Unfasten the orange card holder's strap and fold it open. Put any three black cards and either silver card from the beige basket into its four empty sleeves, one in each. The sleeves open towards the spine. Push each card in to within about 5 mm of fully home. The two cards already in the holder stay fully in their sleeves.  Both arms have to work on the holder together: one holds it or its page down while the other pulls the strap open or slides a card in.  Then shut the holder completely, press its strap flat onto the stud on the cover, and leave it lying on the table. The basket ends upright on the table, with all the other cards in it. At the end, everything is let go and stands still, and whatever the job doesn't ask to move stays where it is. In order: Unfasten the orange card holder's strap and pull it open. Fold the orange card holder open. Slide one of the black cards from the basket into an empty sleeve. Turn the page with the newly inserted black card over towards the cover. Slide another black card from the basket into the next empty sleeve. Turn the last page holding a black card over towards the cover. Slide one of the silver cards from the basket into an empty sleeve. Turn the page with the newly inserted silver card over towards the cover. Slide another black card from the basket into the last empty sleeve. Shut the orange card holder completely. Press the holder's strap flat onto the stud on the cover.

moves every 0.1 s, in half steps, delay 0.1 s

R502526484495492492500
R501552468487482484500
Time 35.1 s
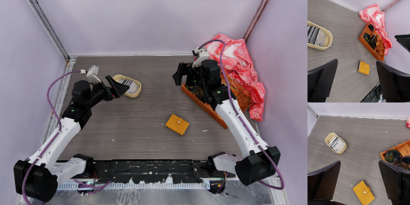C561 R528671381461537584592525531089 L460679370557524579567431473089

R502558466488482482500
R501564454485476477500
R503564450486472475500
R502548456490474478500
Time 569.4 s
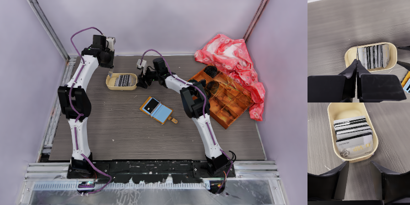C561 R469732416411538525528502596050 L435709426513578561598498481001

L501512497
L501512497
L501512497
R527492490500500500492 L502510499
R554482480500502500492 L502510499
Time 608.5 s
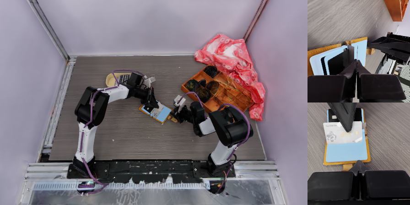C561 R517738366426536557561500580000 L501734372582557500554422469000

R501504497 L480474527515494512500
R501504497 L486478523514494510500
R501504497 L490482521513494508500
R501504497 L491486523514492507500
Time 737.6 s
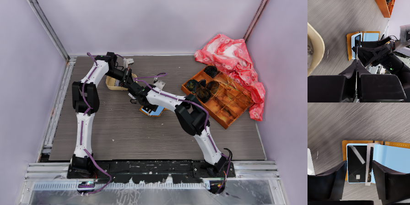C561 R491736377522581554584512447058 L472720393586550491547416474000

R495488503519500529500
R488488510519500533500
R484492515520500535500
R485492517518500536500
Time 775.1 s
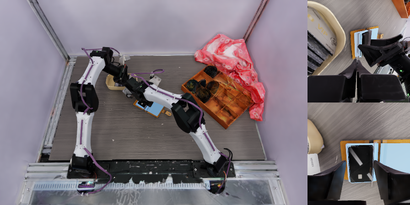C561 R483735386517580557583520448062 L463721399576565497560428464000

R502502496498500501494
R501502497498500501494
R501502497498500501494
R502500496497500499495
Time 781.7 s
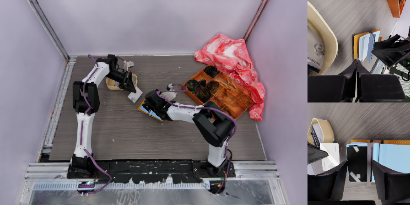C561 R490730377488564576567562459057 L471728392582556491553419473000

R507510496509500525500 L541482486502500489500
R507506496510500527500 L542470487504500488500
R505504497511500528500 L545460488508500487500
R505502497511498528500 L546450489512500490500
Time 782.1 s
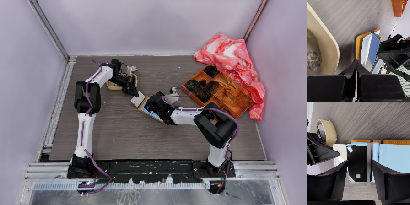C561 R492731377482558579561570462056 L475733389583555488552417477000

R501502497508498523500 L546446489512500490500
R499502498505498516500 L543446493513500491500
R497500499502500511500 L536450496512500492500
R494498499502498511500 L533456493509500492500
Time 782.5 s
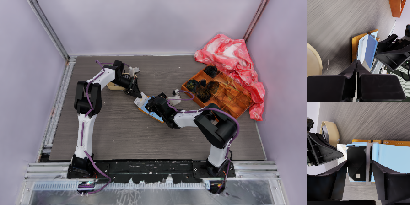C561 R493731377480555581557574465056 L478732387583554490551417476000

R494500499502498511500 L536460489507500493500
R493500497501498509500 L540460484507502493500
R492498498501498509500 L538460485506504494500
R492498498500496507500 L538458482506504494500
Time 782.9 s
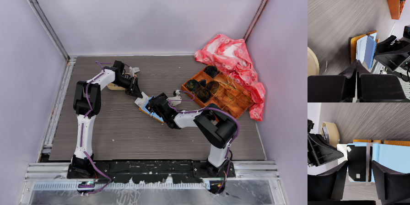C561 R493732377480554582556575465056 L480732387584554492551417476000

R490496499500496507500 L538460482506504494500
R498506497 L528460489507502496500
R507512496 L518458498508500495500
R508512497 L513460501508500495500
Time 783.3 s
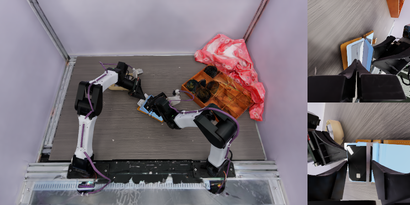C561 R491730377475552582553578467056 L483732384584553490550417476001

R508512497 L512460500508500495500
R508512497 L512460500509500496500
R506510498 L512460500509502496500
R506510498 L510462501509502496500
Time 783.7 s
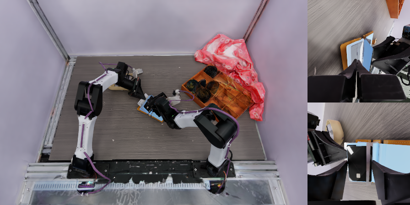C561 R491730377475552582553578467056 L484730384584553490550417476001

R506510498 L507472503507502496500
R506510498 L502486503
R505510497
R506510498
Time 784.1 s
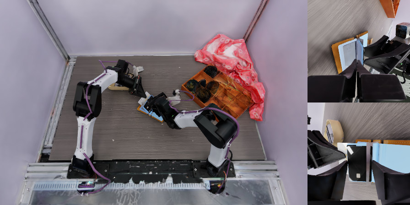C561 R491730377475552582553578467056 L485727384585552491548417472001

R506510498
R506508498
R503506498 L499502503
R502504499 L499502503
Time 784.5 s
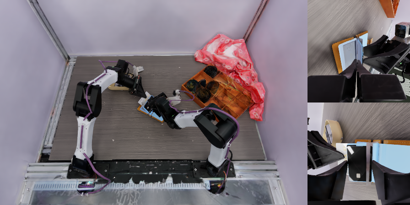C561 R491730377475553581553577466056 L485726384585552491548417472001

R502504499 L499502503
L499502503
L499504503
L500504500
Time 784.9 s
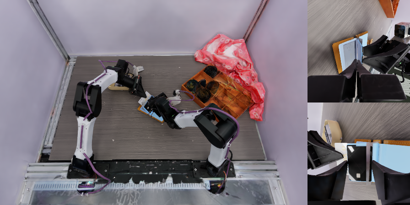C561 R492730377476553581553577466056 L485726384585552492548417472001

L500506500
L500506500
R498500501501500497516 L500506500
R496498500501500497516 L501506497
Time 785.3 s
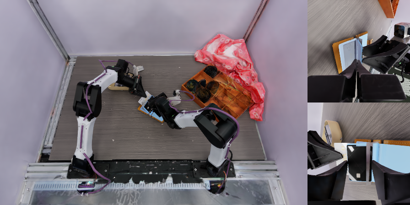C561 R492731377476553581553577465060 L485726385585552492548417471000

R496498500502500499512 L501508497
R497496502 L498512497
R500484486 L496512498
R504474469 L496512498
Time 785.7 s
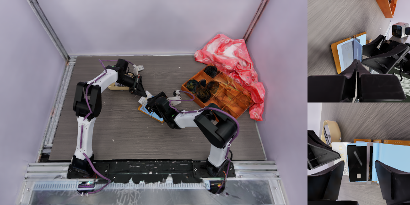C561 R492731376476554581554577465071 L485725385586551491547416471001

R511464455 L498510497
R510450446 L498508497
R511454450508492497500 L498504497
R517466456512484490500 L499504498
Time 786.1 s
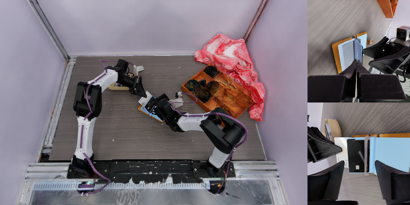C561 R494726370476552582554577466071 L485726385586551491547416472001

R521482463516474480492 L499504498
R519488466521466474492 L499504498
R510480475526460474484 L504504495
R503470479530456476484 L511502491
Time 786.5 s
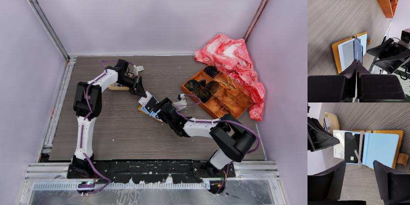C561 R499727364473552581565572476061 L485726385586551491547416472000

R505466485531454478484 L519502485
R506466487531454478484 L525498484
R508470487531452478484 L534490483
R507474488532450477484 L538482485508500502500
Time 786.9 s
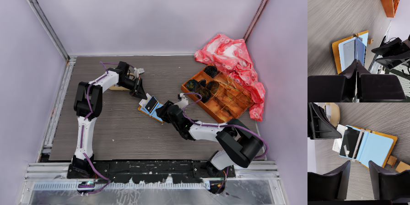C561 R503725361464548580576565496036 L487729381585551489548415477001

R509478492532450477484 L540476488512498500500
R508478495532450477484 L539470491514498500500
R508478497534448478484 L539468494516498499500
R507478500534448478487 L540464496518498498500
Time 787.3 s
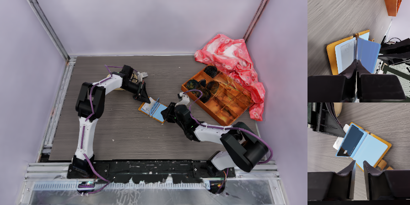C561 R508726361455546577583554516014 L491732377585552487549415479001

R506480501535446477490 L540468496518498498500
R504482502535446477493 L537474495516498499500
R504482502535446477500 L537478498516498499500
R504484502535446477500 L535482499516498499500
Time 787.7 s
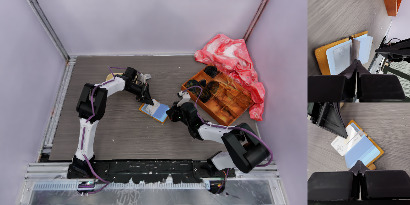C561 R513727362446544572583541537000 L496732375585552487548415478001

R506488501535444477500 L532484498516498499500
R506492501535444477500 L533490495514498500500
R505496504532444477500 L522482500514498500500
R502500503531444475500 L515474505513500501500
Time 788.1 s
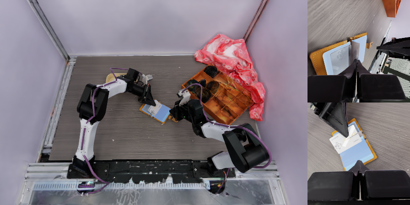C561 R517727363438542566578526557000 L498733374586551489547415478000

R499504506530446476500 L499470513513500501500
R494498509529448479500 L490468518512500500500
R490492511528456484500 L487466520512500500500
R484494513521464489500 L484468523511500498500
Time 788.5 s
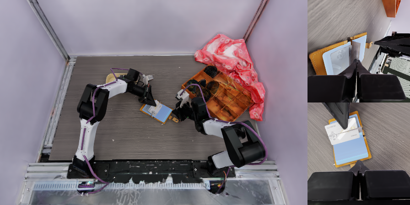C561 R520730364431545557568511573000 L498732374585551488548415478000

R482496512517472494500 L483470525512500497500
R480498513514476496500 L481474526511500495500
R481500515513480499500 L483476525511502495500
R481494519514482500500 L485476521508502495500
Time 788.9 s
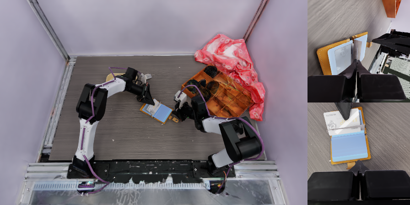C561 R520734364429547552562506578000 L496732376585551490548415478001

R482490524516482502500 L489480519508502495500
R482480524517484504500 L492484513506502494500
R482474524515486505500 L494488509504504495500
R481472519516488506500 L498486508504504495500
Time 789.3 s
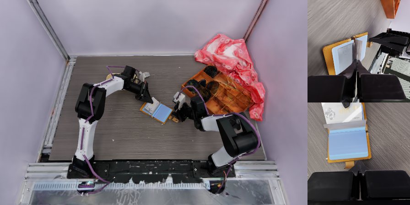C561 R520736364428548550559504580000 L494731377586551491548415477001

R481472519513490506500 L500488507507504496500
R482474516512490507500 L500488507507502496500
R484476515510490505500 L500488507507502496500
R485478514510492505500 L500488507504502495500
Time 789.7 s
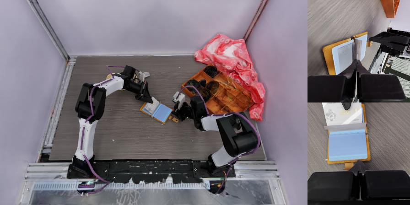C561 R519735365427546550558503582000 L494730378586551490547415476001

R489484509508494505500 L500490507
R495492503 L502492506
L501496502
hold
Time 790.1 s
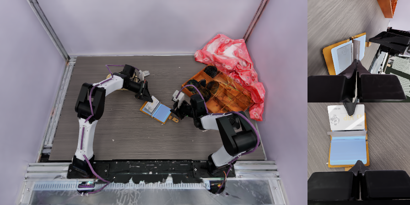C561 R517733367424543549555501583000 L494729379587549490545415474001

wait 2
R501506497 L506506494
R498510494499504498500 L510512489
R498514489 L515516486
R497518485 L516520485
